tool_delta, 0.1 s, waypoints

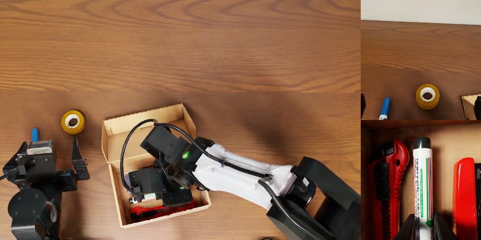R -23 881 132, -33 93 -17, -24 9 97, 14. L -240 751 207, -12 29 95, 99 6 11, 93. Camera 908, 3 94 33, 100 -3 0

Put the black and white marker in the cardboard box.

R496499502501500501509 L500500500
